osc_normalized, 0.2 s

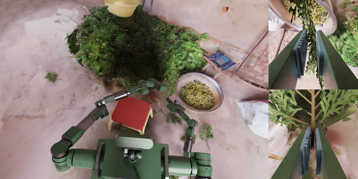R 568 -278 220, 82 51 -26, 28 -76 -59, 7. L 629 -243 338, 35 -76 -55, 72 59 -36, 12. Camera -128 -4 1405, 55 2 -84, 7 -100 2

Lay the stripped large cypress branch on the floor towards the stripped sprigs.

[0.000, 0.000, -0.002, 0.000, 0.000, 0.000, 1.00, 0.007, 0.007, -0.002, 0.009, 0.005, 0.000, 0.31]
